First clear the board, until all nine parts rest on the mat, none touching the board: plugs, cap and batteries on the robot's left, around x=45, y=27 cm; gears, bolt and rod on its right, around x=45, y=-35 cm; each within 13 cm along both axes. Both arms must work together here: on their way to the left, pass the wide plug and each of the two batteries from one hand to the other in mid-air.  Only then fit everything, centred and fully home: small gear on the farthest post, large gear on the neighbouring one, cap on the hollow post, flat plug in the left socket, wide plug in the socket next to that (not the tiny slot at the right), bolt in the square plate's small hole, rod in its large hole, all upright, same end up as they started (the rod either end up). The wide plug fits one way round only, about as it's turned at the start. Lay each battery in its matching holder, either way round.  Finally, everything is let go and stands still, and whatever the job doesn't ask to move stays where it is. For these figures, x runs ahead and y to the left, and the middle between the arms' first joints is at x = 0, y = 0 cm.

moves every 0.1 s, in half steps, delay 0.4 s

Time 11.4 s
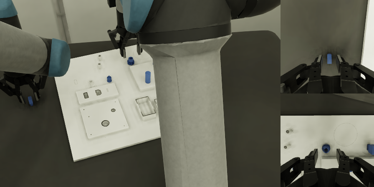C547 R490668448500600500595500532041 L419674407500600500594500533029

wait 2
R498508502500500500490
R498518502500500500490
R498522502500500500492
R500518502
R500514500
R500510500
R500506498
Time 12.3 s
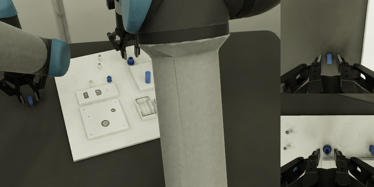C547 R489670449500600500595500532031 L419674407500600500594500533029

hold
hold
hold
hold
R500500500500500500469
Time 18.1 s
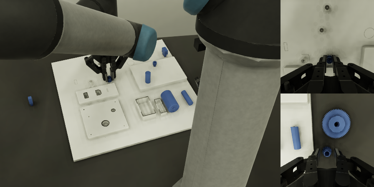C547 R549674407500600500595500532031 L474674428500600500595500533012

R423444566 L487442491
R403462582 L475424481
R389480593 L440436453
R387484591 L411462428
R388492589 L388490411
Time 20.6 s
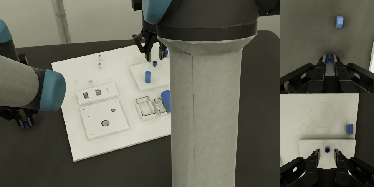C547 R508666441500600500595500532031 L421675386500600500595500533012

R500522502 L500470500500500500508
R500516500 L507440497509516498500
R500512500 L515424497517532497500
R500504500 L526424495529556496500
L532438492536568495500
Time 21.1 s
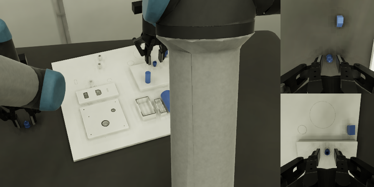C547 R508670442500600500595500532031 L421673386499600499594501533029

L535448489538578494500
L535448489538578496500
L535452489536576495500
L535454489536572495500
L526474493526552495500
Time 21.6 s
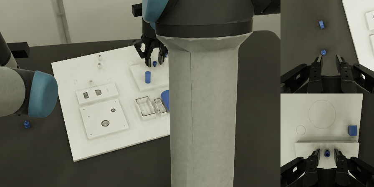C547 R508671442500600500595500532031 L426659384507598519599495491029

L515492495517532497500
L504502499506512499500
L500500498504506501500
hold
hold
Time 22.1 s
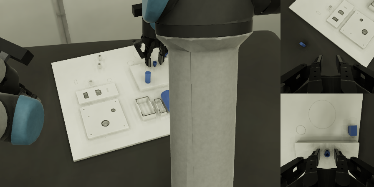C547 R508671442500600500595500532031 L433652382523591534584499445029

hold
hold
R500500500500498500469
R500498500500498500469
R500498500500500500472
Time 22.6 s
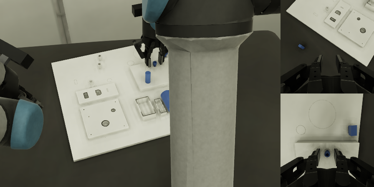C547 R508671442500600499595500532031 L433652382524591534582500443029

R500500500500500500487
R500500500502500500488
R500500500502500500488
R500490500500500500488
R500482500
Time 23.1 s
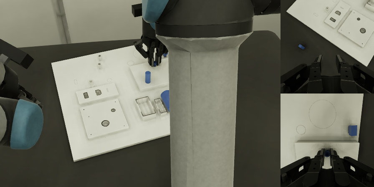C547 R508671442500600499594500533012 L433652382524591535582500443029

R500470500
R502464500
R518450483
R535438466
R569450433
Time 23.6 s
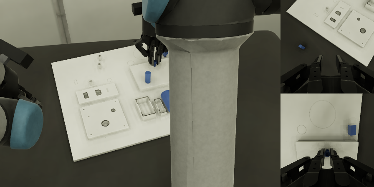C547 R508669442500600499594500533012 L433652382524591535582500443029

R589468414
R605488399
R604494401
R605498399
R605498399
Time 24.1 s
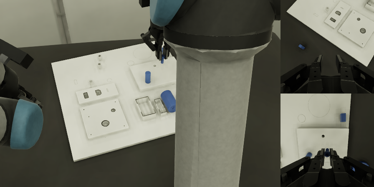C547 R515659433500600499594500533012 L433652382524591535582500443029

R605504399
R605512399
R582538421
R561558443
R528562473
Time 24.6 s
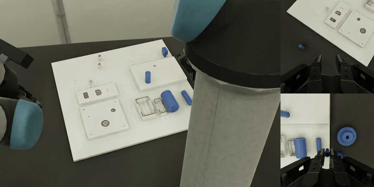C547 R541659408500600499594500533012 L433652382524591535582500443029

R513552488
R502536498
R502528498
R503516496
R500512498
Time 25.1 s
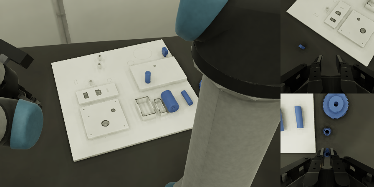C547 R553669396500600500594500533012 L433652382524591535582500443029

R501506496
R500504498
R502504498
hold
hold
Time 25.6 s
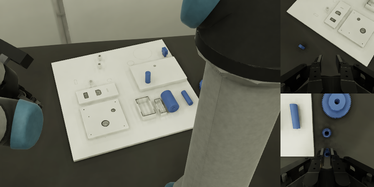C547 R553672396500600500594500533012 L433652382524591535582500443029

hold
hold
R500500498500500500520
R500500498500500500520
R500484500500500500520
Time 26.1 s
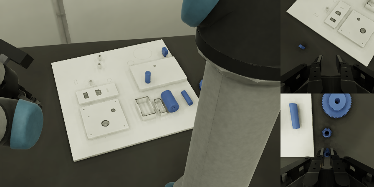C547 R553673396500600500594500533012 L433652382524591535582500443029

R500468500500500500509
R474440515
R449426530
R407434554
R387452564
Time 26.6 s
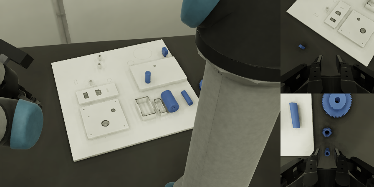C547 R553671396500600499594500533031 L433652382524591535582500443029

R369470573
R367474573
R364482574
R365484572
R385502562
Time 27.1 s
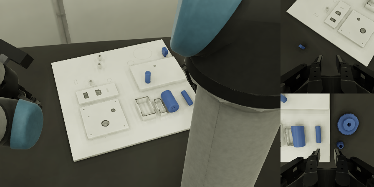C547 R534658407500600500594500533031 L433652382524591535582500443029

R404516552
R445528529
R470526514
R491516502
R494506501
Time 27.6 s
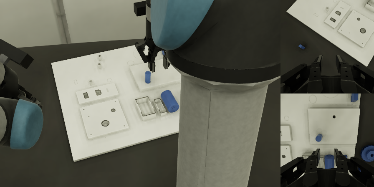C547 R506657422500600500594500533031 L433652382524591535582500443029

R496500499
hold
hold
hold
hold
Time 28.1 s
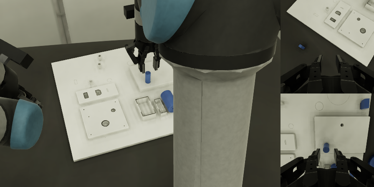C547 R503661424500600500594500533031 L433652382524591535582500443029

hold
R498510502
R498522502
R498532502
R498536500
R498530500
R498524500
R500514500
R500510498
R500506498
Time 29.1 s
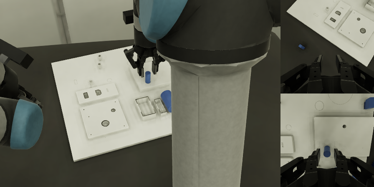C547 R502667424500600500594500533031 L433652382524591535582500443029

R500504498
R500504498
hold
hold
hold
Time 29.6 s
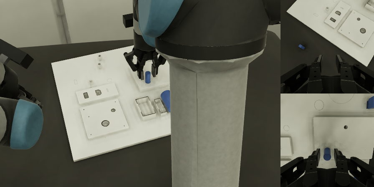C547 R502668425500600500594500533031 L433652382524591535582500443029

hold
R500500498500500502469
R500500498500500502469
R500498500500500500472
R502498502500500500485
R500498502500500500485
R500498500500500500485
R500488500
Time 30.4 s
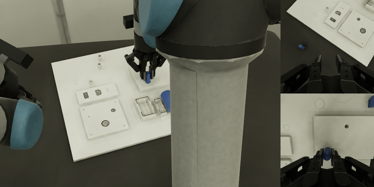C547 R502669424500600499594500533016 L433652382524591535582500443029

R500480500
R500466502
R500458502
R509434496
R518418490
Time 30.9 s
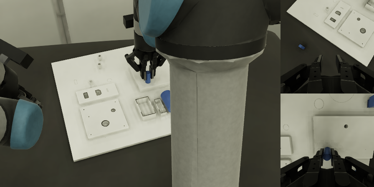C547 R502667424500600499594500533015 L433652382524591535582500443029

R559430463
R592454439
R620486421
R623498419
R626510416
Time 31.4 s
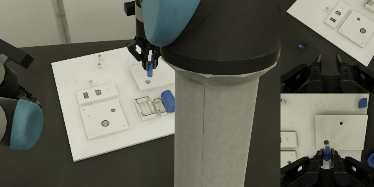C547 R505656422500600499594500533015 L433652382524591535582500443029

R626508416
R628512416
R628514416
R611536425
R595554436
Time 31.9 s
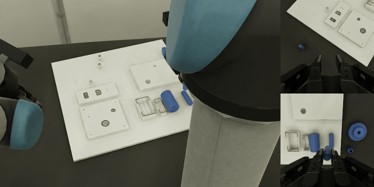C547 R534655402500600499594500533015 L433652382524591535582500443029

R557560461
R531554480
R507540495
R505530497
R502514498
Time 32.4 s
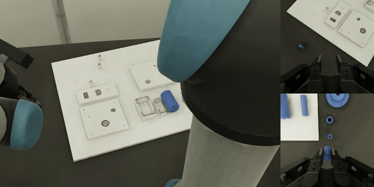C547 R557664386500600499594500533015 L433652382524591535582500443029

R502510498
R502504498
R502504498
hold
hold
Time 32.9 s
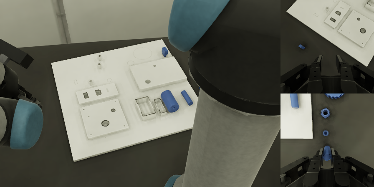C547 R558669386500600500594500533015 L433652382524591535582500443029

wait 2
R502500500500500500514
R500500500500500500514
R500486500500500500514
R500470500500500500505
R494440511502500500500
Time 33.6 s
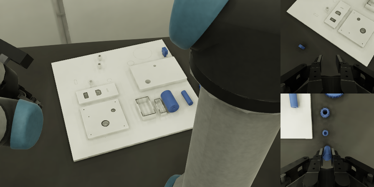C547 R558670386500600500594500533015 L433652382524591535582500443029

R489420524504500501500
R464428566512500502500
R443452600517500506500
R423480625521500508500
R422492629521500508500
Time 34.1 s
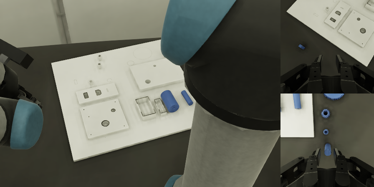C547 R557662387500600500594500533029 L433652382524591535582500443029

R422500631519500506500
R422502633519500506500
R422502631519498506500
R420502631521498508500
R420504629521498508500
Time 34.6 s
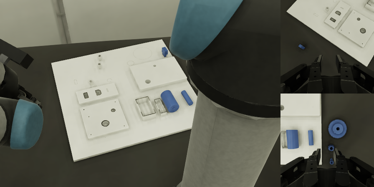C547 R542656413495599514595500533029 L433652382524591535582500443029

R420508629521500508500
R433524607517500506500
R446538585513500505500
R468538546507500504500
R483530523
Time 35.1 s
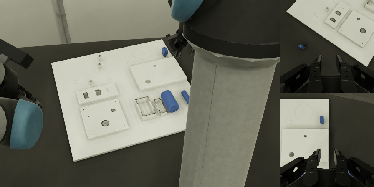C547 R525658442489595529594500533029 L433652382524591535582500443029

R493514505
R495506503
R494500501
R496498501
R496498501
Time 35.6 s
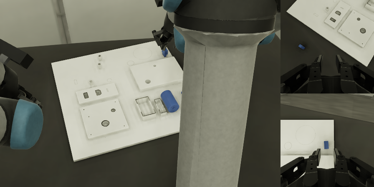C547 R519665453488593535594500533029 L433652382524591535582500443029

R496500501
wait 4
R500508502500492500500
R502520502500484500500
R501528504500486500500
R501530506
R501524506
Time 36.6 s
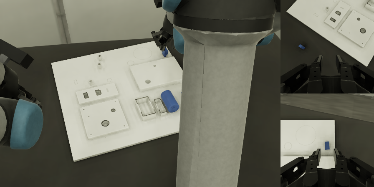C547 R518665453487593535594500534029 L433652382524591535582500443029

R501518506
R501510504
R501506504
hold
hold
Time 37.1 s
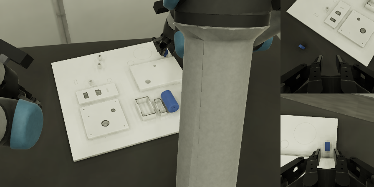C547 R518671455485593534592501540029 L433652382524591535582500443029

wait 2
R500500500500500500471 L506488501500502498500
R500500500500500500471 L512476502
R500500500500500500474 L549460508503518495500
R500500500500500500488 L582454511506532493500
R500500500500500500489 L621454517511548488500
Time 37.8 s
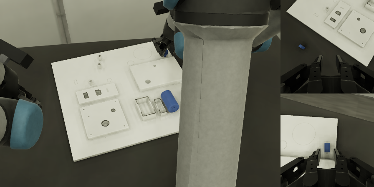C547 R518671455485593534592501540026 L433652382524591535582500443029

R500500500500500500489 L633460519511550486500
R500488500 L643468519511554486500
R500474500 L643472519511554486500
R495442487500492500490 L623488515511548488500
R489416475502482502490 L603502515508540489500
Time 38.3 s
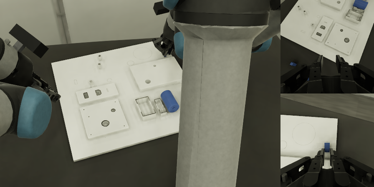C547 R518671455485593534592500540011 L448643384536588532568499427029

R470414437505456507490 L562516509505522495500
R458428408506436511490 L534520505503512496500
R448450385505422513490 L510516500
R450458386505422513490 L506508499
R450466384505422513490 L502502498
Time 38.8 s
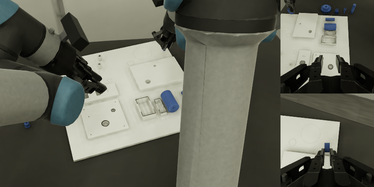C547 R516659451480592533587502550011 L477640388555581521536500407029

R450466384507422514490 L502502498
R451468382507420514490
R451468382507420514490
R451472382505420513490
R451474382505422513490
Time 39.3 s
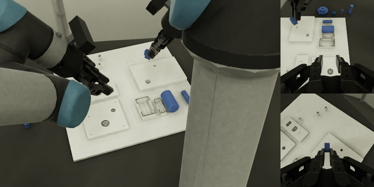C547 R503650424454588515540506591011 L478642388556580521535500406029

R457496399506434511490
R464512417506444509490
R479524453503468505490
R489524473502484502490
R499516494
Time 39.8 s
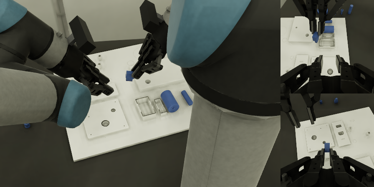C547 R492645398444582486479502598011 L478642388556580521535500406029

R499508494
hold
hold
hold
hold
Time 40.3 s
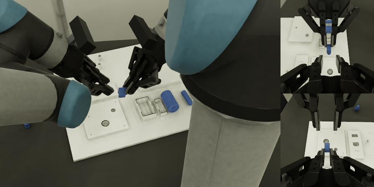C547 R490649392445581480465500594011 L478642388556580521535500406029

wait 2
L507512504500500500491
L517522508500500500491
L523532509500500500491
L523532509
L517526508
L513518507
L507510504
L504506503
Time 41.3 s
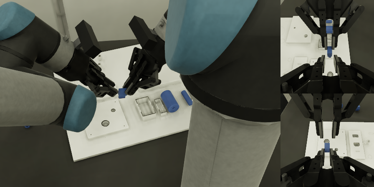C547 R490649392445581480465500594011 L482647389556580521534500406019

hold
hold
hold
hold
L500500502500498502492
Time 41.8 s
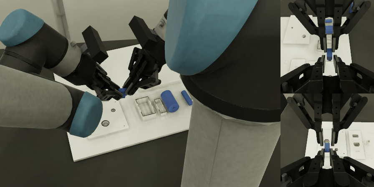C547 R490649392445581480465500594011 L484650390556580521534500406019

L500500502500500500492
L500498502500500500493
hold
hold
hold
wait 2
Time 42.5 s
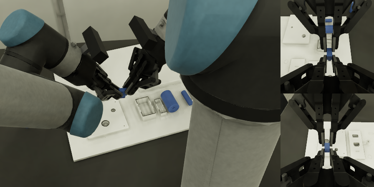C547 R490649392445581480465500594011 L484650390555581520534500406012

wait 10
R500500500498500500540 L500496502502500500488
R500500500498500500540 L500496502502500500488
R500500500500500500540 L500496502502500500489
R500500500500500500540
R509488504500500500528 L492486498
R518474510500500500516 L485476495
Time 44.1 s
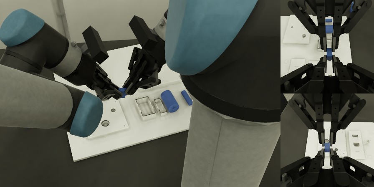C547 R490649392445581479465501594023 L484650390555581521535501406011

R554476525505500487500 L453468492500500498490
R581484535509500475500 L428468491501500496490
R615518548518498455500 L391490496502502492490
R630544555524498444500 L375514501502504488490
R638566561525498436500 L360532504503506486490
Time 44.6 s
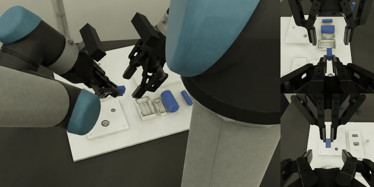C547 R493646393446582479465501594063 L481646389555581521535501406011

R637570559525498438500 L361534502503506486490
R603580544518498453500 L361534502502506488490
R572586529513500468500 L360534504502504488490
R530570512505500487500 L362534506504504489490
R511548504 L362534506505504487490
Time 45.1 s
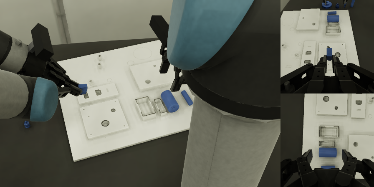C547 R522656405486599494464500593063 L453648390563575521532500405011

R500522500 L364542507503506486490
R500512500 L366548505503506486490
L399568504502504490490
L430580502501502494490
L471574500
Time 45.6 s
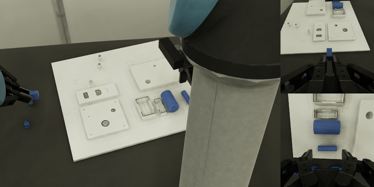C547 R531669409500600500463500593063 L421656391570568521528500404011

L488556500
L500536500
L500528498
L500516498
L500510498
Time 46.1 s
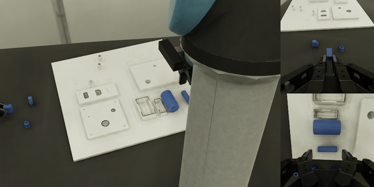C547 R531669409500600500463500593063 L406669392573565520526500404011

L500506498
L500504498
L500504498
L500504498
hold
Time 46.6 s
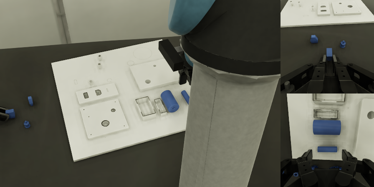C547 R531669409500600500463500593063 L406674392573565520526500404011

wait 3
R500510500 L500500500500500500514
R498518500 L502500500500500500513
R498526498 L502500500500500500513
R498526498 L500500500500500500505
R498522498
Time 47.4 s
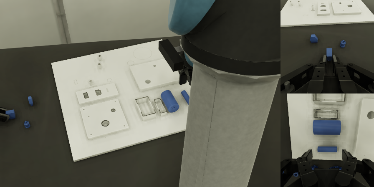C547 R531669409500600500463500593063 L406674392574565520526500404011

R498518500
R498510500
R498508500
hold
hold
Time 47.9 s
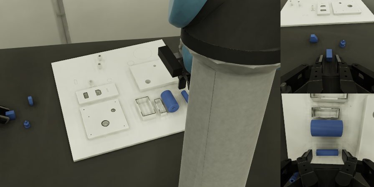C547 R531675409500600500463500593063 L406674391574565520526500404024

hold
hold
hold
hold
R500498498500500500460 L491490496500500500505
